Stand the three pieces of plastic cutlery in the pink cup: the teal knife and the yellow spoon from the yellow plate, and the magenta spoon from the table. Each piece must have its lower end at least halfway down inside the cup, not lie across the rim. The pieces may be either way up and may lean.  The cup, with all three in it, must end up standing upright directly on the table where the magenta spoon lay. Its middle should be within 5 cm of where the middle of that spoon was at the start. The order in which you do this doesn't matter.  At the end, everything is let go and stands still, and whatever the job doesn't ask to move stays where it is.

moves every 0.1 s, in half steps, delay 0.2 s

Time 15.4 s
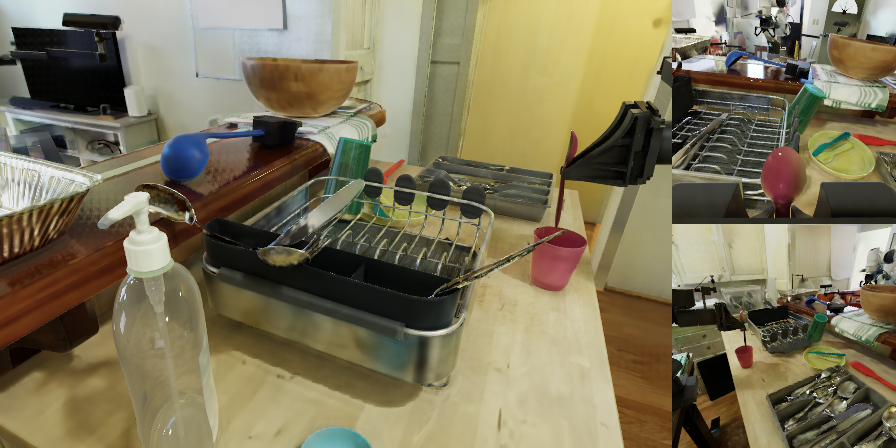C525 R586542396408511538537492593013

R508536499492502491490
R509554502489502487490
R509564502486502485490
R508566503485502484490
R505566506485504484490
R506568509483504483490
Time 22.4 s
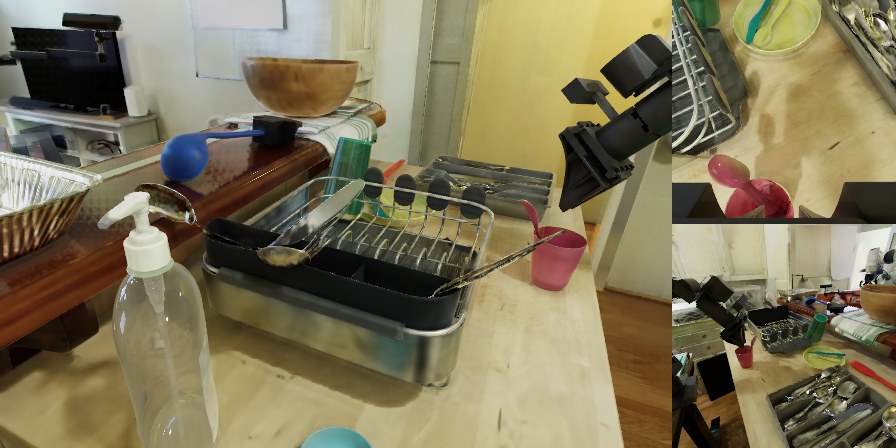C525 R594559404454576546579511560029

R510506493492504494500
R508504493494504495500
R506504495494502495500
R505504496495502496500
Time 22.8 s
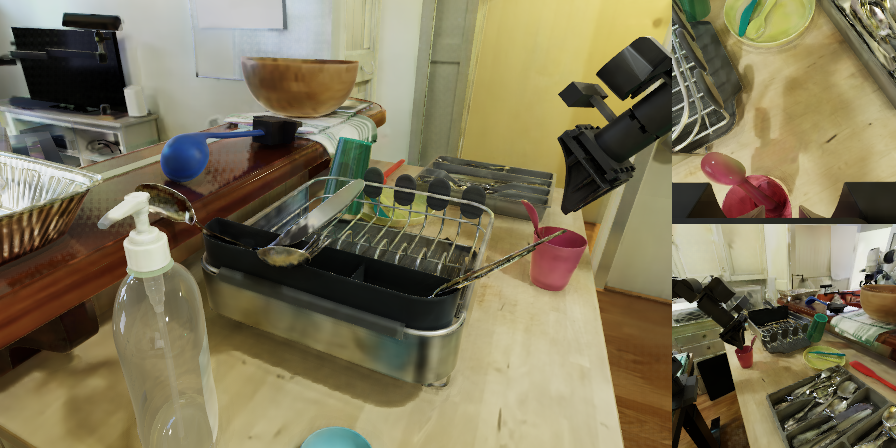C525 R595560404456578545580511559029

R502506497
R502504497
hold
hold
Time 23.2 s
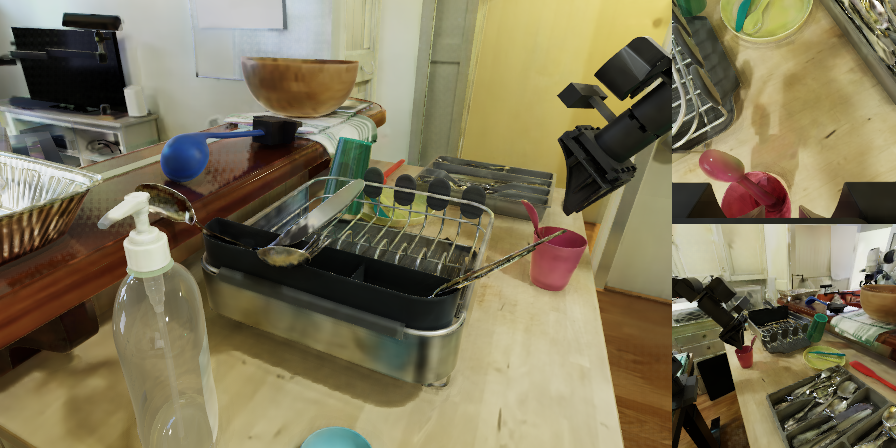C525 R595560403458579544581511558029

hold
hold
R499518502496500495500
R500532500492500491500
R500534500492500491500
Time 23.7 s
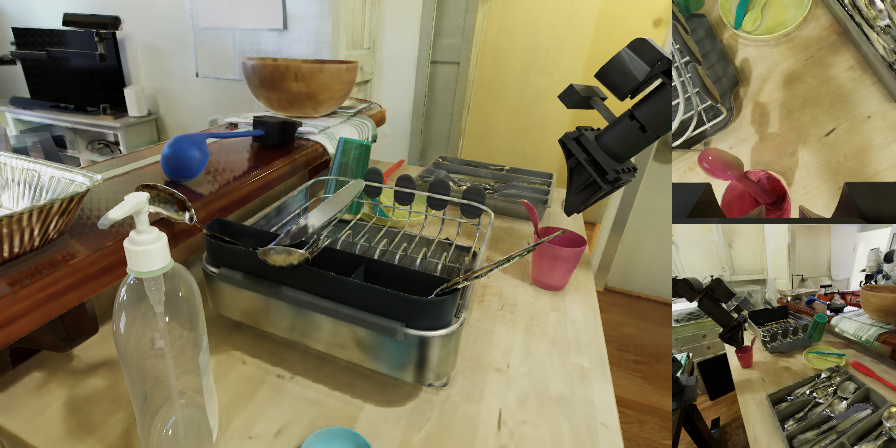C525 R596561403458580544581511558029

R501534498492500491500
R502532497493500492500
R504532495492500491500
R505528496493500492500
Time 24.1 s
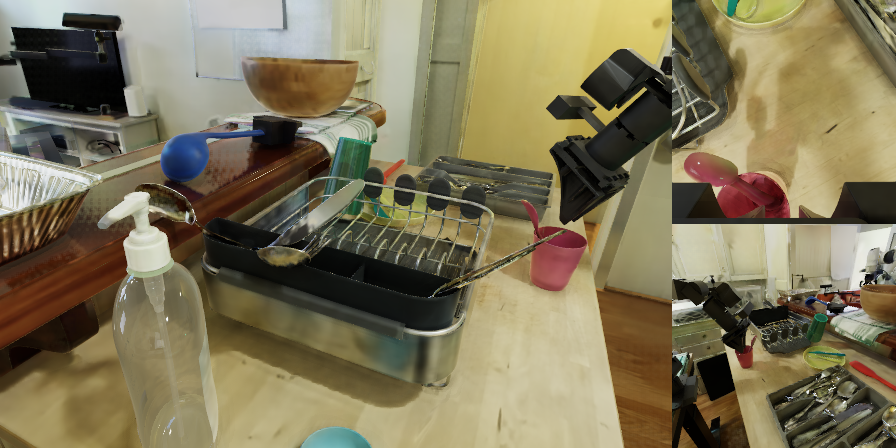C525 R595565404462583540581510557029

R506528495493500492500
R506526495495498494500
R506530495493500492500
R508532493492500491500
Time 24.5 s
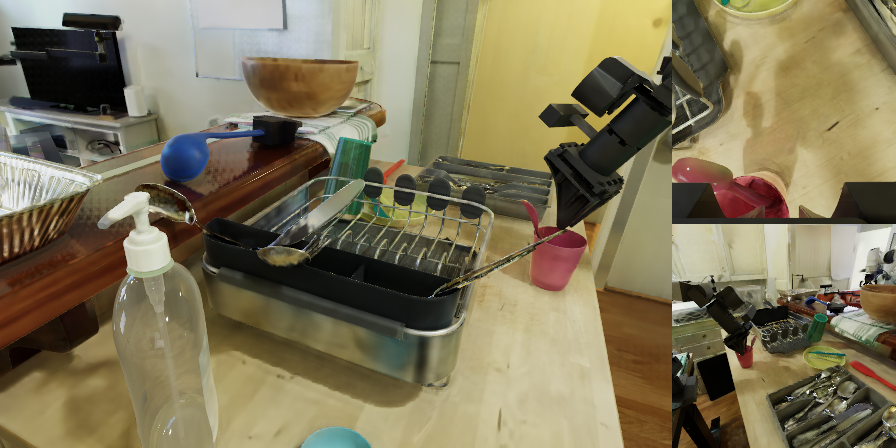C525 R595567404464585538582509557029

R508532493493500492500
R508524493495500494500
R508518493496500495500
R508518493
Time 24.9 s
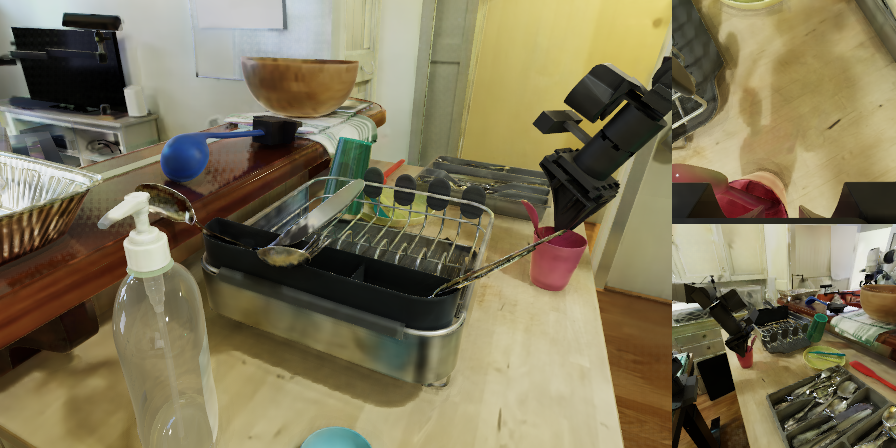C525 R595569404466587537582508557029

R508518493
R508518493
R508516493
R506514495
R504508495
R501504498
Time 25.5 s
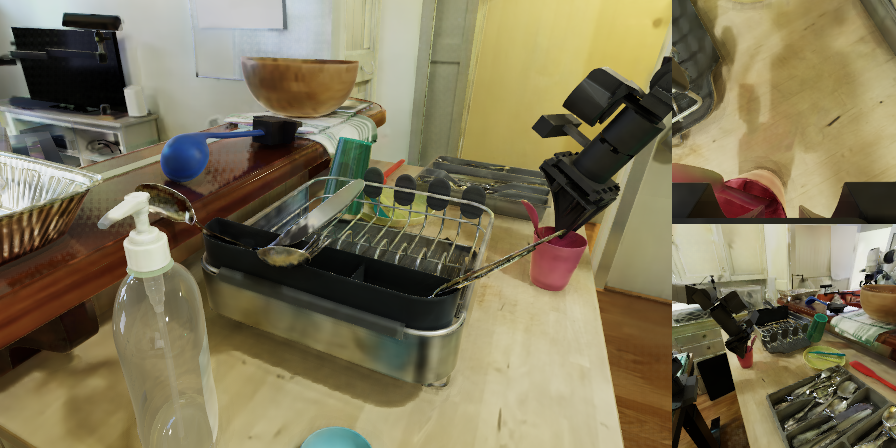C525 R595571403468588536582507557029

hold
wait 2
R500500500500498500495
R500500500500498500495
R500500500500498500493
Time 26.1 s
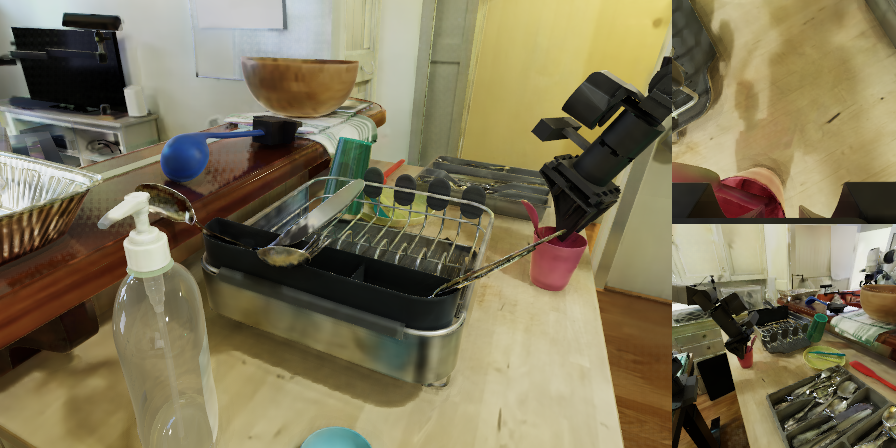C525 R596572403468588535582507556025

R500500500500498500493
R500500500500498500495
R498500499499500502495
R498500499499500502495
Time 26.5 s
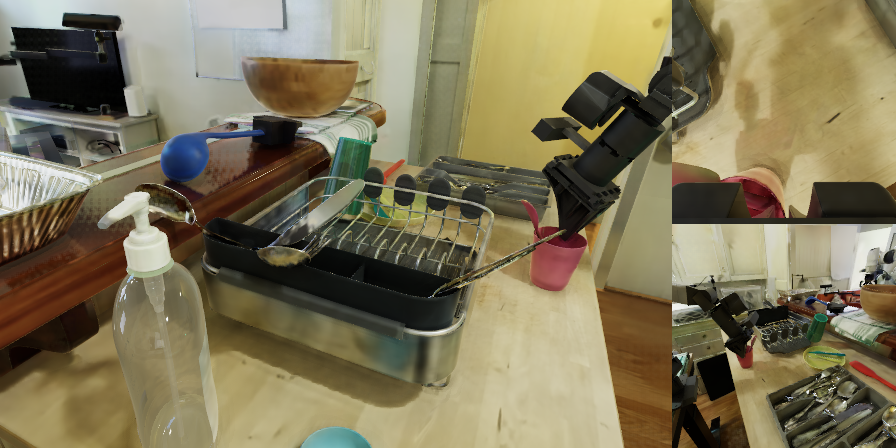C525 R596572403468588535582507556015

R498500499500500500495
hold
hold
hold
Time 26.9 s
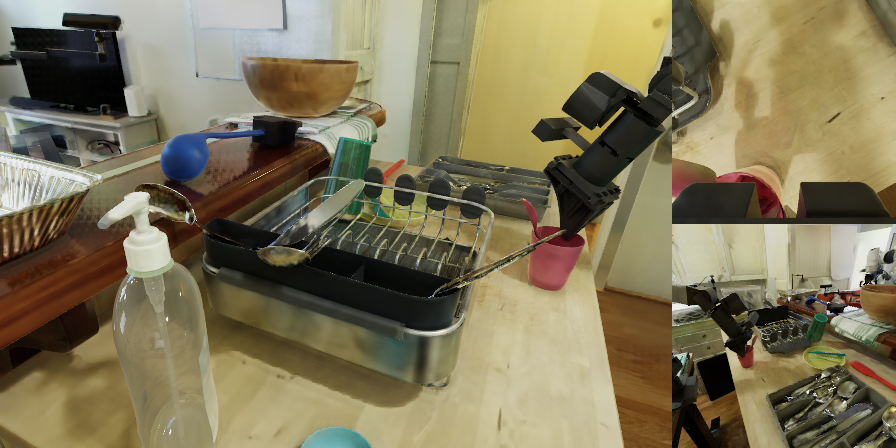C525 R596572403468588535582507556003

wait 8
R500480503502498501500
R500462503500494500500
R501448523500490500500
R499436546500484503500
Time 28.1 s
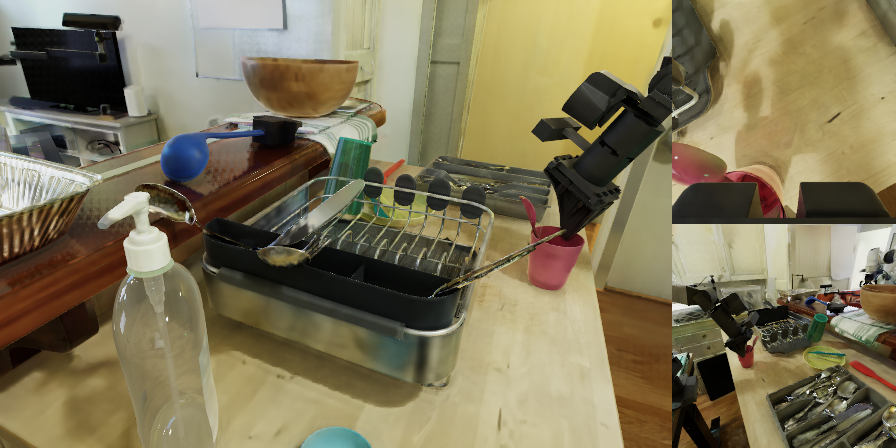C525 R596571403469588535582507557003

R498448573504482505500
R501464580502478504500
R498480560499476504500
R495482561499474504500
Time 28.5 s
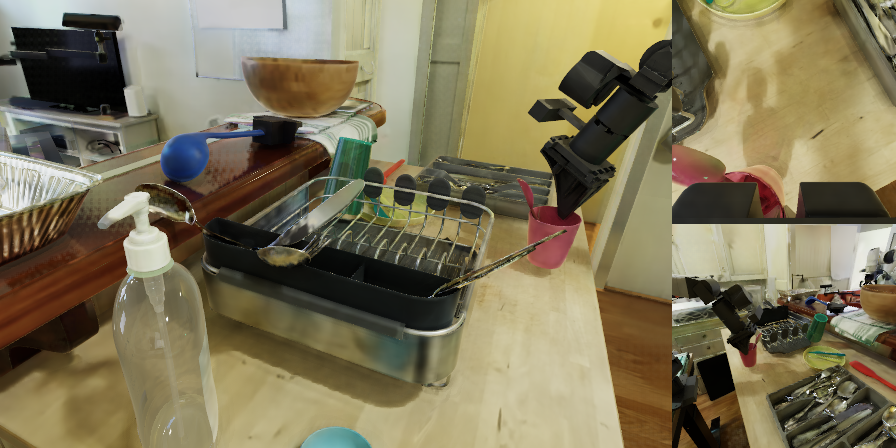C525 R597565414468588535581506559003

R492480566502472507500
R490476565504474508500
R490476572506474509500
R490476575507472510500
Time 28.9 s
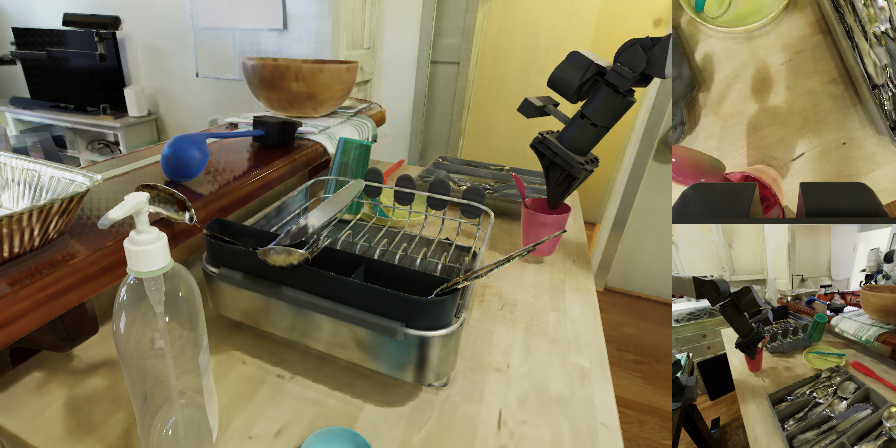C525 R597566425466589531576506565003

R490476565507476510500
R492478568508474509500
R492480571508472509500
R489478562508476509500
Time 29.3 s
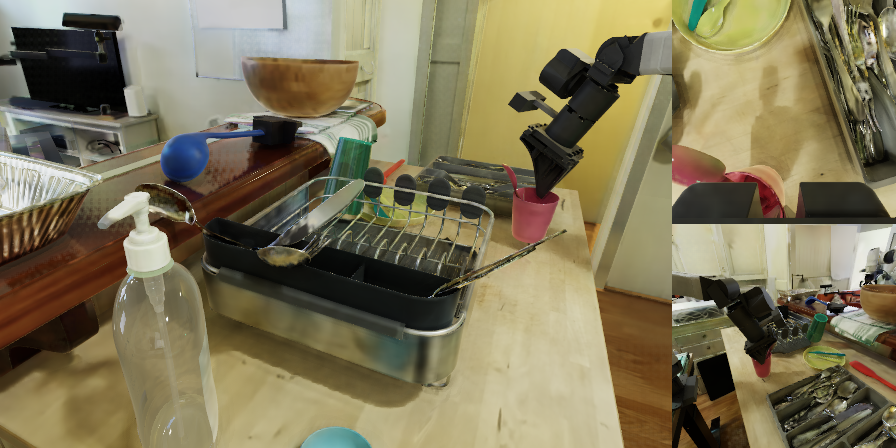C525 R598566435463588529570506571003

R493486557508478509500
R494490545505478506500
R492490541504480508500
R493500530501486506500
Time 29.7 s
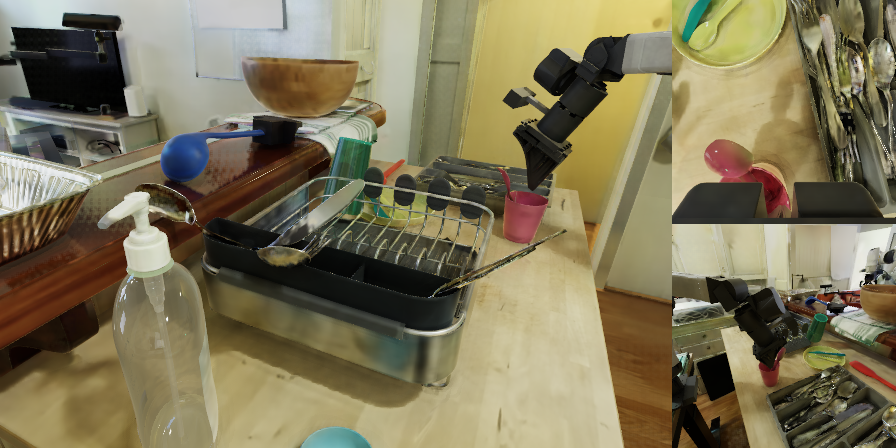C525 R597566445459587528563505577000

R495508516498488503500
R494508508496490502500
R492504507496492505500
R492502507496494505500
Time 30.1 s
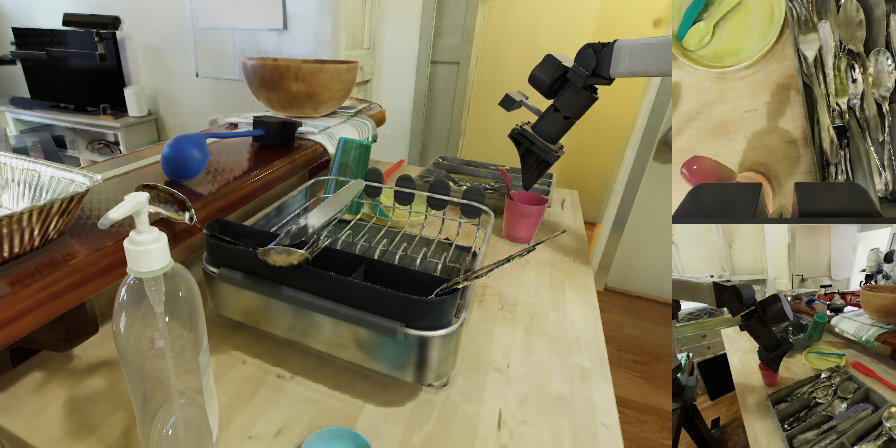C525 R597569448458587525560506580000

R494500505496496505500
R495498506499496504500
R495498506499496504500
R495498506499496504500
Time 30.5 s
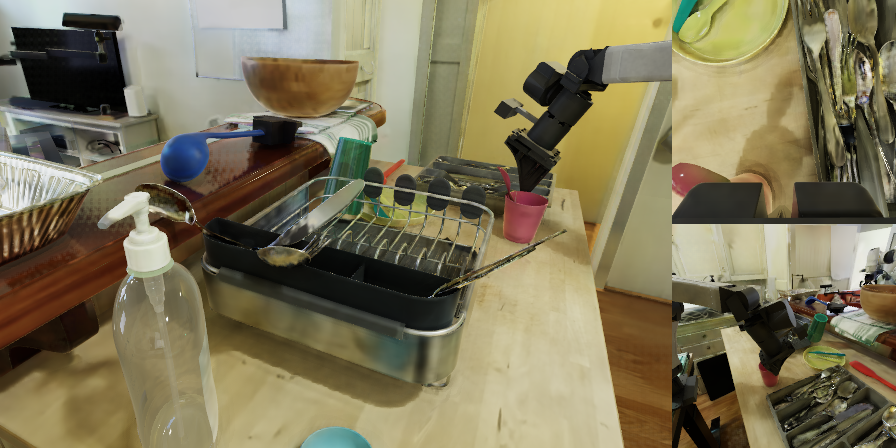C525 R597572448459588522559507580000

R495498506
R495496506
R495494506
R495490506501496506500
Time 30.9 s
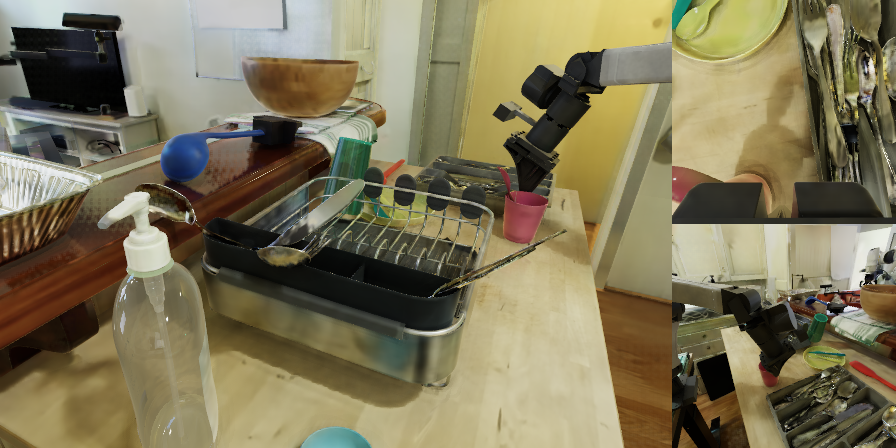C525 R597573448459589522559508580000

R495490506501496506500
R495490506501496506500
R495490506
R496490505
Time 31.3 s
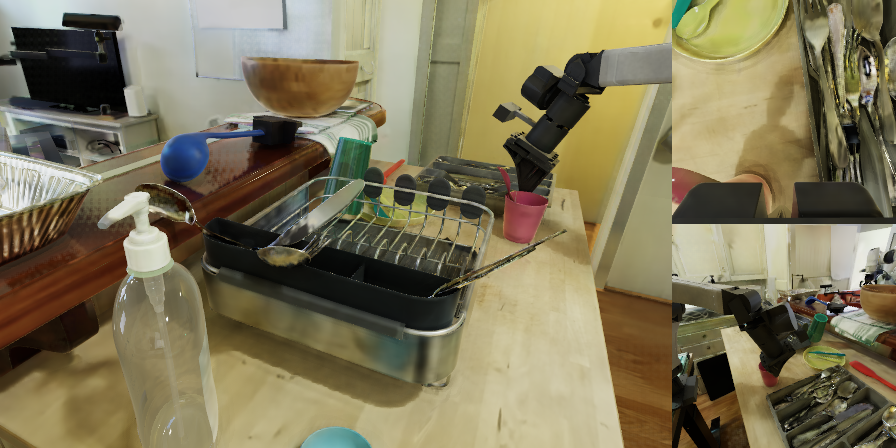C525 R597573448458588521558508581000

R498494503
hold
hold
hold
